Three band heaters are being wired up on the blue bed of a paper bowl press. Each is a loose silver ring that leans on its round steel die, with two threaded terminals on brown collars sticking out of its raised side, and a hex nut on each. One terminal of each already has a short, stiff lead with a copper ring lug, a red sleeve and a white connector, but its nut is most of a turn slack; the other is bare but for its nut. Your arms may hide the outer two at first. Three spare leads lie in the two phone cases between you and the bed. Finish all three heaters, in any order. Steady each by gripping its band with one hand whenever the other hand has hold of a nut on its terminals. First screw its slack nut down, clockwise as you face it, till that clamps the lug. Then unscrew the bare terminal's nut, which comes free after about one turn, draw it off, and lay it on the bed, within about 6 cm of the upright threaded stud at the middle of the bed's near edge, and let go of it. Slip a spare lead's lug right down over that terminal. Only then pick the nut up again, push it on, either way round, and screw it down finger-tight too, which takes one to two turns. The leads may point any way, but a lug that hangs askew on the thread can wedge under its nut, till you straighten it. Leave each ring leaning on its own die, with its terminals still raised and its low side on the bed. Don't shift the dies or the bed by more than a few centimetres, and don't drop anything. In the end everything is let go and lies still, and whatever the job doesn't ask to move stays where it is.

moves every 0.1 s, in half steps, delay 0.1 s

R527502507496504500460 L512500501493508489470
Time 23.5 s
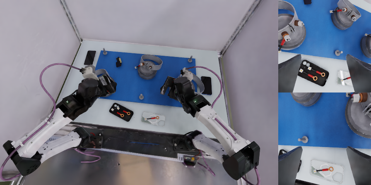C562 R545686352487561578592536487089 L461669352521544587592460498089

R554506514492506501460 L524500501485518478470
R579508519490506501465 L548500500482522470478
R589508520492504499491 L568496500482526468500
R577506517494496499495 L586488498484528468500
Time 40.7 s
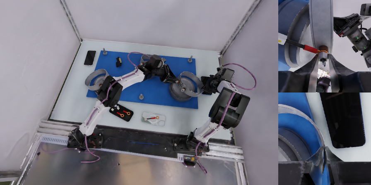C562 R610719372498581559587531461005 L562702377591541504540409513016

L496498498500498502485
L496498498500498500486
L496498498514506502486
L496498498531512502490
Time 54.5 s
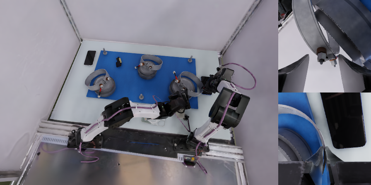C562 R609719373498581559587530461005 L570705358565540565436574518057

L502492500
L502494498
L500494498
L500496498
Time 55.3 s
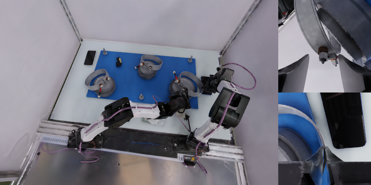C562 R609719373498581559587530461005 L570704358565539565437575518057

L498496502496500498460
L498496502496500498460
L498496500496500498481
L498496500496500498485
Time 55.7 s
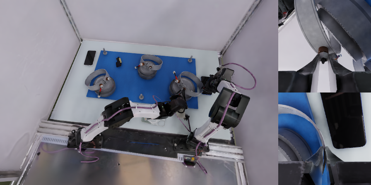C562 R609719373498581559587530461005 L570704358565539565437575518015

L498496500496500498486
L500496498487494490486
L503496494475490479490
L503496494448474452490
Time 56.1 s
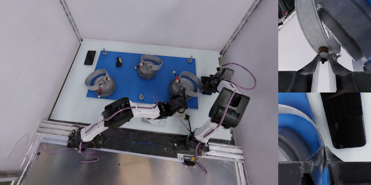C562 R609719373498581559587530461005 L570704358566539565439578515015

L501496494425460428490
L501496494406448408490
L501496494395440396490
L501498494390436390484
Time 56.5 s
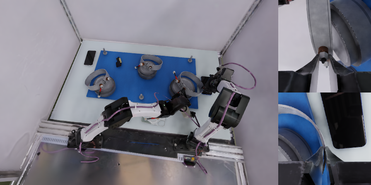C562 R609719373498581559587530461005 L571703358566540564465591478018

L501498494386434387483
L501500494386434387483
L499502492384436389490
L499504492384438391484
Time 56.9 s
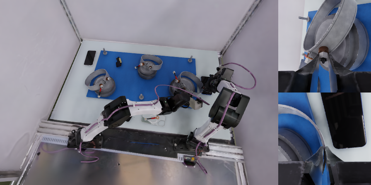C562 R609719373498581559587530461005 L571702359566538565523572435016

L499506490382438391484
L499508488380438390483
L501508488380438388483
L502510486380438388483
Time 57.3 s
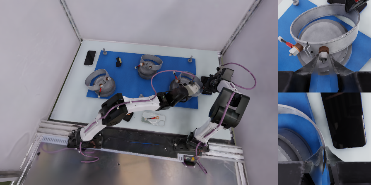C562 R609719373498581559587530461005 L570701360565538566566514427017

L504508483382440389490
L506506481386442391485
L506506483384440389485
L506506483388442391485
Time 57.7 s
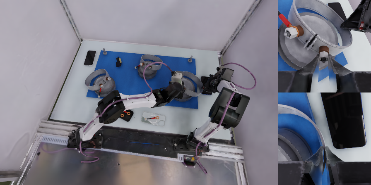C562 R609719373498581559587530461005 L569701361563539567573439468016

L508504481390446392490
L510502483388444389490
L510500483385444385483
L505498487410456408483
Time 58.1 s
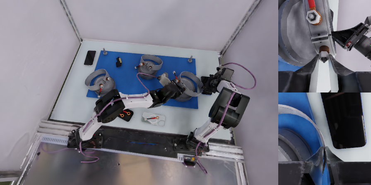C562 R609719373498581559587530461005 L569702361562541567542411515018

L501496492435470431483
L498496496458482455490
L494496501470488467490
L494496501479492474490
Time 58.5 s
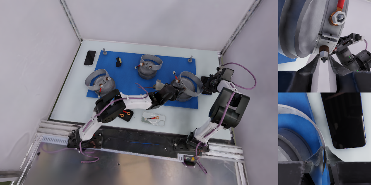C562 R609719373498581559587530461005 L568703361564541565514411542016

L494496501483494480490
L494496501488496485490
L494496501491496489490
L494496501491496491490
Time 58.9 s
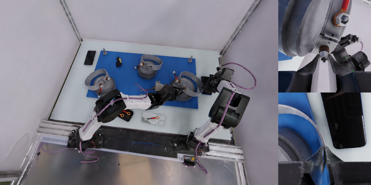C562 R609718373498581559587530461005 L568703361565541564510412546016

L494496501491496491490
L494496501493496493490
L494496501495498495490
L496496500
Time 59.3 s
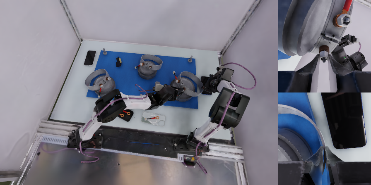C562 R609718373498581559587530462005 L568703360566540564506413549016

L496496500
L496496500
L496496500
L496496500
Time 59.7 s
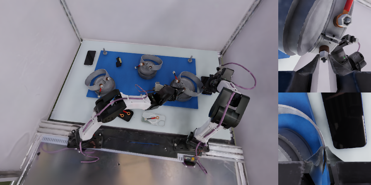C562 R609719373497581559587531462005 L568703360566540564505413549016

L496496500
L496496502
L496496502
L496496502500498502540
L496496502500498502540
L498496502502500502538
L504498498507502505506
L505504493507504507500
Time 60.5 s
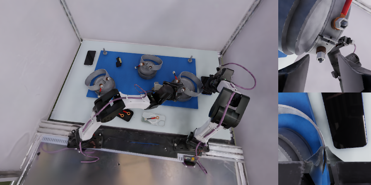C562 R609719373497581559587531462005 L567701362565540564502415552058

L505506493507504507500
L505504493507504505500
L505504495504502503500
L507502491
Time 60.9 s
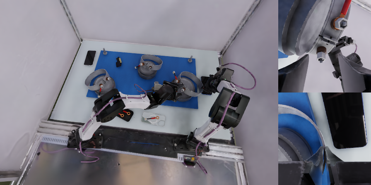C562 R609719373497581559587531462005 L567702361565541564504414550058

L507500487502502502500
L500496484507506505500
L495494476511508511500
L487490473520514520500
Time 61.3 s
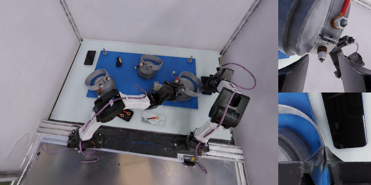C562 R609719373497581559587531462005 L567702360565541564509412547058

L481482472527516527500
L484482482552530548500
L491486489573542570500
L495498495589550588500
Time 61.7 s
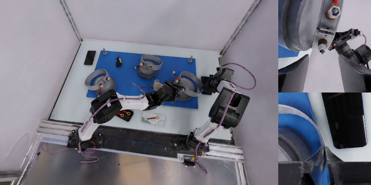C562 R609719373497581559587531462005 L565699357565540564528408528058

L500502496596556597500
L502494498600558599500
L504494498603560602500
L502502496605560604500
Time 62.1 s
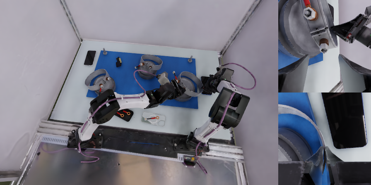C562 R609719373497581559587531462005 L565697357565539565569435469058

L502508496605560606500
L500518500604558608500
L498526504604558610500
L501532506604556610500
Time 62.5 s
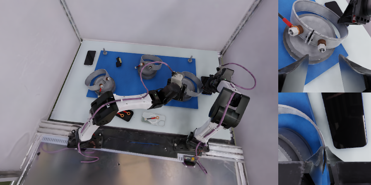C562 R609719373497581559587531462005 L565693356567537565571496430058

L499542506604556612500
L500544504604556612500
L503538506604558610500
L510530501585548590500
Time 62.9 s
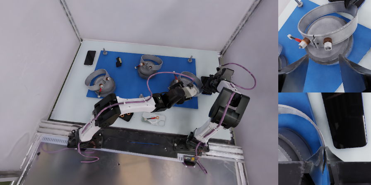C562 R609719373497581559587531462005 L565696355566539565540554426058

L518524496569538570500
L520524498555530556500
L520524500546526547500
L522524512539520538500
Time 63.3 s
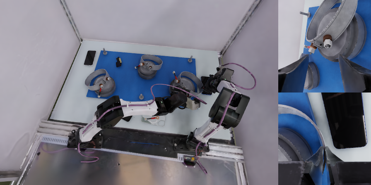C562 R609719373497581559587531462005 L565697354565540564505583444058

L522524517532516530500
L523526521525514523500
L524526519518510516500
L522528519511506509500
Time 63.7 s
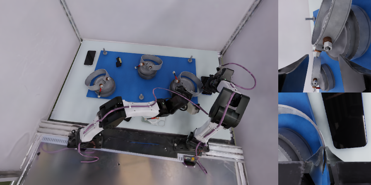C562 R609719373497581559587531461005 L567698355565541565487589457058

L525526521506504503500
L523526521
L519526520
L514524518
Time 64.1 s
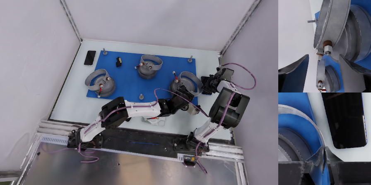C562 R609719373497581559587531461005 L569699357565540565484591461058

L512524515
L512524513495498495500
L511526511495498495500
L509528511496498497500
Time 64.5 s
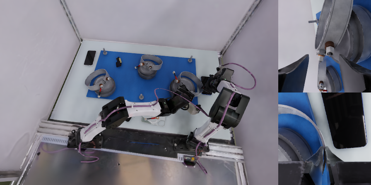C562 R609719373497581559587531461005 L570699357565539565484591461058

L507528509
L505518507
L504502503497500494500
L506488499499502492500
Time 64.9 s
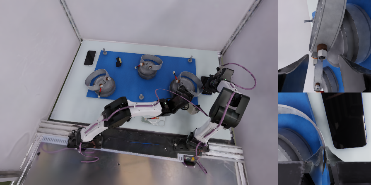C562 R609719373497581559587531461005 L569703359564541565484590460058

L506488497499502494500
L503492496
L502494496
L500494498
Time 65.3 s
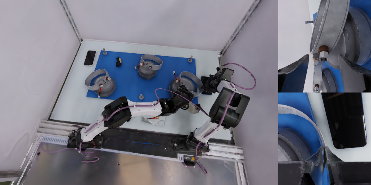C562 R609719373497581559587531461005 L570703359565540565486590459058

L500494498
L500496498
L500494498
L500494498
L501496494505504505460
L503498490511508511460
L503498490511508511460
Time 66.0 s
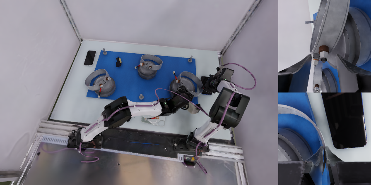C562 R609719373498581559587531461005 L570702359565540565484590460018

L503498490509506509480
L501496494507504505485
L501496494507504505486
L498496498495496495486
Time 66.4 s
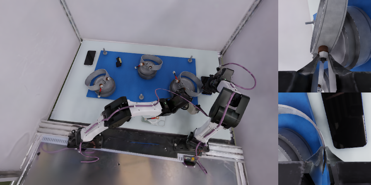C562 R609719373498581559587531461005 L570703359565540564483590461015

L498496500486490484490
L496494502457474457490
L498494500431458430490
L498494500408446408490
L496494500397440396490
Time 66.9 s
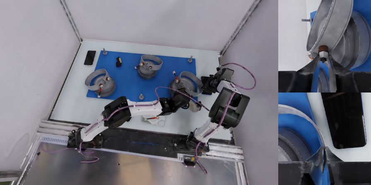C562 R609719373498581559587530461005 L571702359565539566516577439015

L494494501393440394490
L494496499388440393490
L496496498384438389490
L496496497381434385484
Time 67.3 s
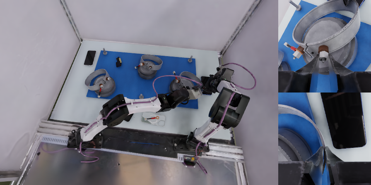C562 R609719373498581559587530461005 L570702359565539565554537424018

L496496497379432382483
L496496497379432380483
L497496494379432380490
L497496494381434381484
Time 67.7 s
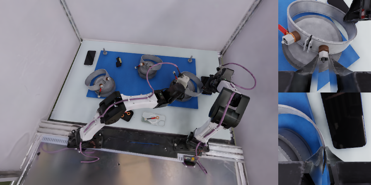C562 R609719373498581559587530461005 L570702360564540565576461449016

L497496494381434381485
L498496496381434381485
L494496499404448405490
L490496501424460424490
